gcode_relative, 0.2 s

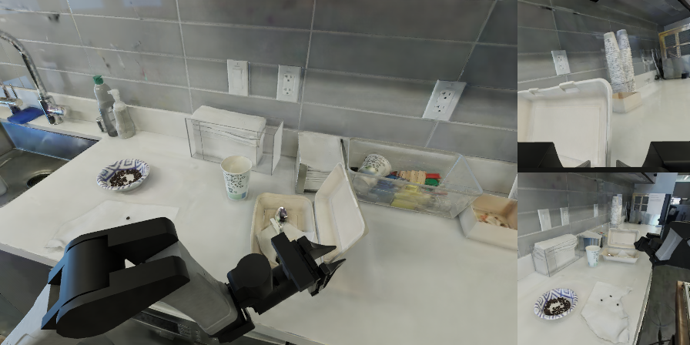R 425 -427 84, 69 -69 22, -67 -72 -18, 29. Camera 53 -374 564, 75 24 -62, 32 -95 2

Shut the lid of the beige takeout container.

G91 G1 X0.9 Y-2.7 Z8.0 A2.4 B3.6 C1.3 S28.4
